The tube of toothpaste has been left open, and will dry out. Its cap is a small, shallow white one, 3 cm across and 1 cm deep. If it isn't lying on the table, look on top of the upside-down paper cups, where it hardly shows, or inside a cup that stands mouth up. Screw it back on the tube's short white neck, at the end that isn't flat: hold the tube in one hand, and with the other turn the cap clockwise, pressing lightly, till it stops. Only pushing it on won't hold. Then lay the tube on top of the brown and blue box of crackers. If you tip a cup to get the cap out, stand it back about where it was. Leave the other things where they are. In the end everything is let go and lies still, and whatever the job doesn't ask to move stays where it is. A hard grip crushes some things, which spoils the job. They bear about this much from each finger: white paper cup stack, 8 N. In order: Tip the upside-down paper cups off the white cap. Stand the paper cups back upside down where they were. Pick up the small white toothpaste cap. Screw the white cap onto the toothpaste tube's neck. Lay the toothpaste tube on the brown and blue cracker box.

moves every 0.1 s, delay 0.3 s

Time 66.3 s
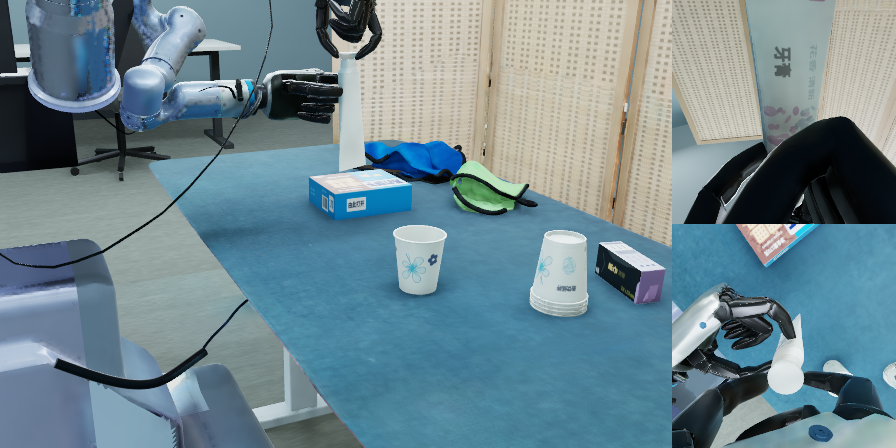C518 R502522532500600500598500478028e437449504 L502535532581479445556500583027e432515563

R502499496 L499501502
R502499496
R502499498
R501489500500500500506
R500480501500500500506
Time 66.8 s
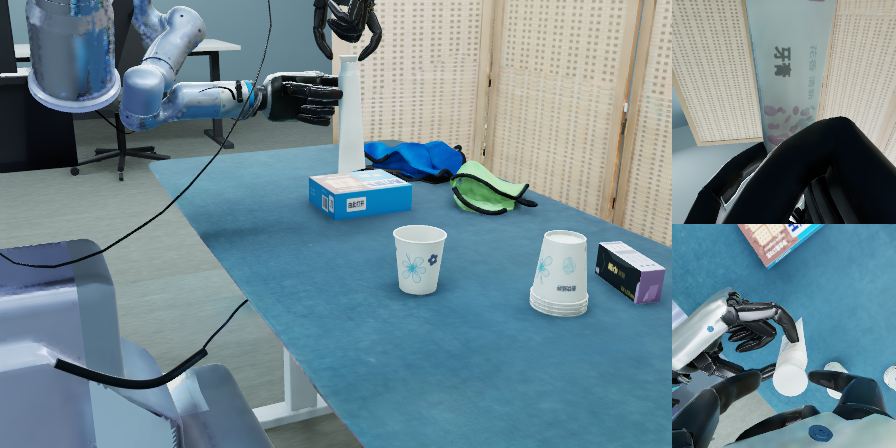C518 R501522533500600500598500479040e437448504 L502536531581480444557501582027e432515563

R505476490501497500508
R510477478501493500507
R510481480501493500505
R510490480501492499500 L500500502502501501490
R512497473500490500500 L500501504504502501490
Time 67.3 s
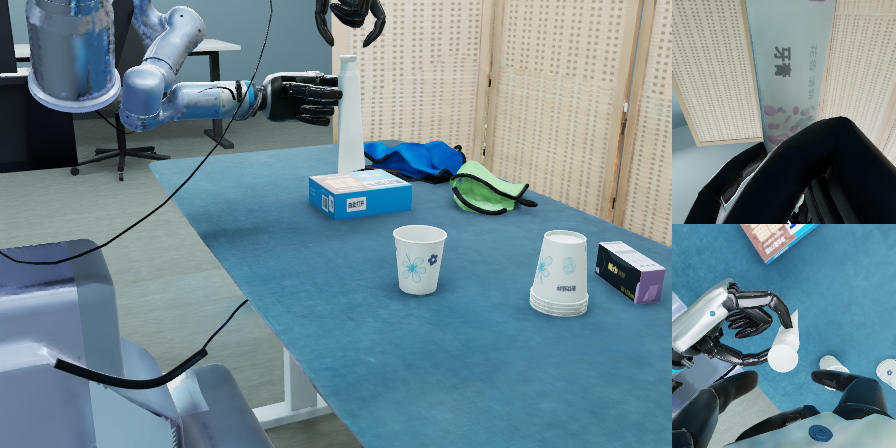C518 R503515529500600499598500482045e437442500 L502536531581480445557501582027e432515563

R514498467500488500500e511469466 L501501505505502501490
R510497482501492500500e512480476 L501501503503502500490e496502508
R509499481500492501500 L501502504505504501490e495500514
R512500474500490500500 L500505508509505502490
R515499465500489500500 L501505511511506502490
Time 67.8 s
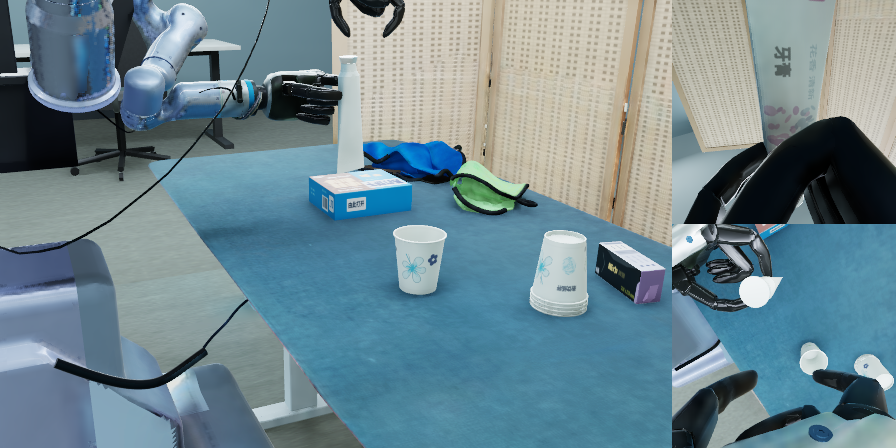C518 R509511516500600500600500497046e438426486 L502536533580483442558497581027e433514566

R509498482500493500500 L501502507507504501490
R506499487500495500500 L501503509509506501490
R507500484500493500500e511492480 L500506511514509502490e496488527
R506500486499496500500e510494484 L501507517518510502490e495483531
R502500496 L501507518517510502490
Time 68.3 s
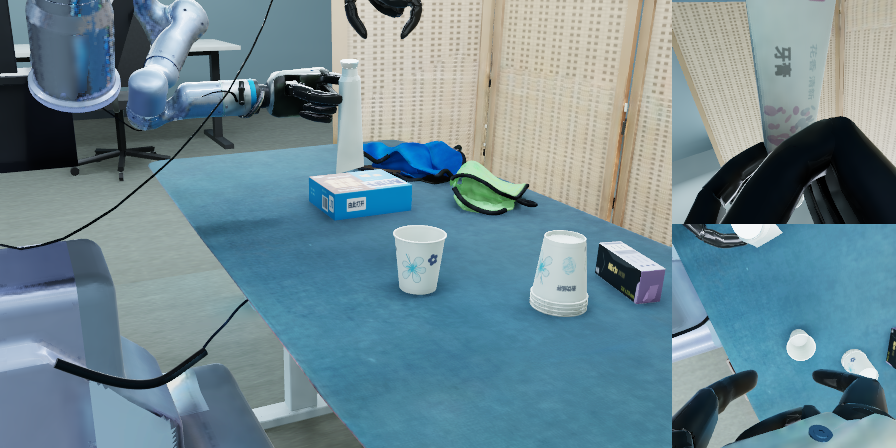C518 R514511504500600500599500511046e441419475 L502538536575493434565488575027e432511573

L501507518518510503490
L501506517518510503490
L502506516518510502490
L502507516518510502490
L502507516518510503490e499476516
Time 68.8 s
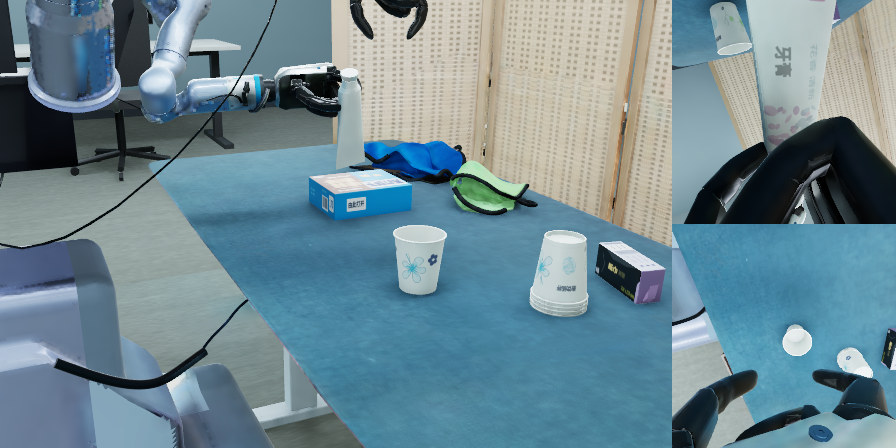C518 R516511501500600500599500515046e443417471 L503542542564514424576473559027e432504584

L502507516518510503490e498476515
L501508517518510502490
L502509517518510502490
L502511519518510502490
L502513521518510502490
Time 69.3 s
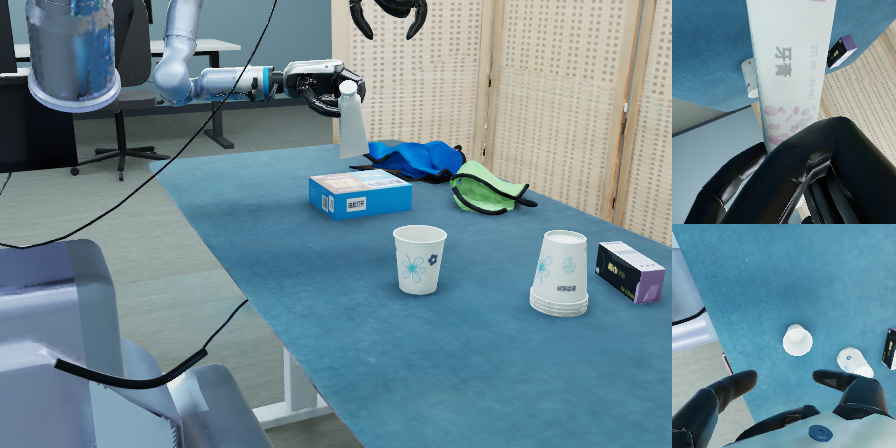C518 R516511501500600500599500515046e443417471 L503546550547542422587462532027e433491592

L502516522518510502490
L503517522518510502490
L503518522518510502490
L502518521518510502490
L502518520518509502490
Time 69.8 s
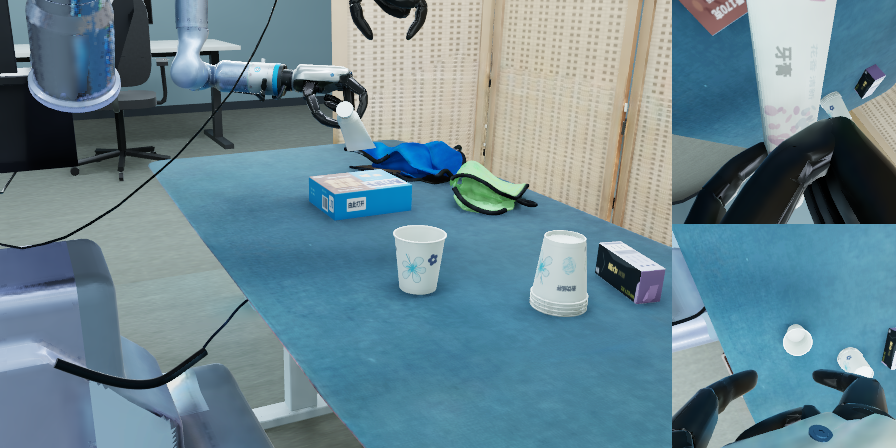C518 R516511501500600500599500515046e443417471 L503553559531566432592460503027e434483593

L503518520518509502490e500496501
L503518520518510502490e499497501
L503518522518510502490
L502519522518509502490
L502519518518509502490
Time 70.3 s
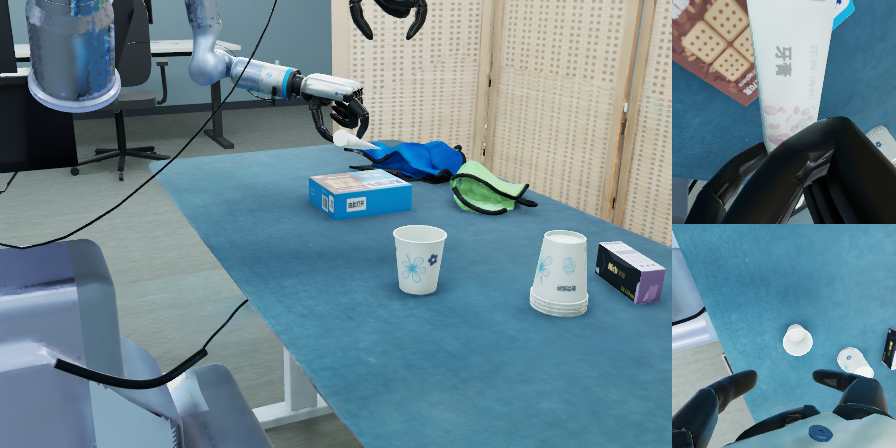C518 R516511501500600500599500515046e443417471 L504563568518585451591467475027e435481593

L501512510511506502490
L502511505505503501490
L502514504503502500490
L500514504503501500490
L499511502
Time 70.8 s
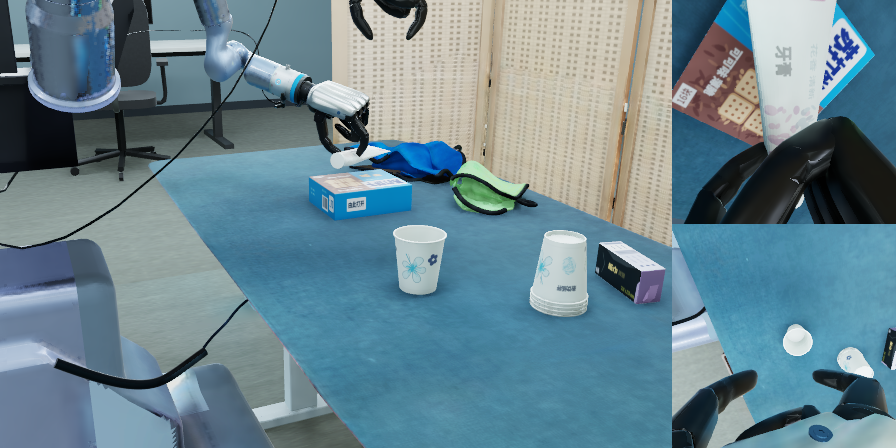C518 R516511501500600500599500515046e443417471 L505571576510595472587478456027e436482591

L500509501
L501509501
L501508501
L500507501
L500507501
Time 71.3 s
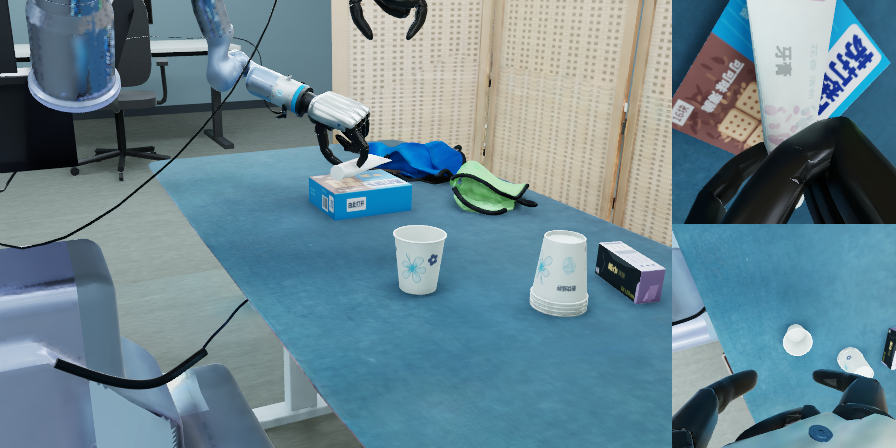C518 R516511501500600500599500515046e443417471 L505576577509596474587479454027e435487591

L500507501
L500505501
L500503501
hold
hold
